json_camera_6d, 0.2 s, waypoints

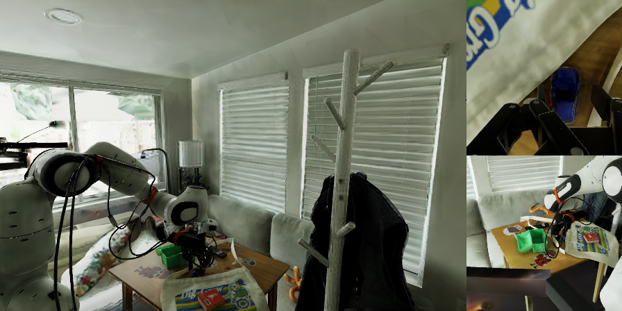R -149 463 982, -2 99 11, -88 -7 46, 54. Camera 609, 0 -99 -13
{"arm": {"position": [-0.149, 0.463, 0.982], "rotation": [-0.470, 0.089, -0.878, -0.883, -0.071, 0.465], "gripper": 0.054}}

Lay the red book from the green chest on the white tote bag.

{"arm": {"position": [-0.143, 0.472, 0.989], "rotation": [-0.485, 0.106, -0.868, -0.874, -0.068, 0.481], "gripper": 0.054}}
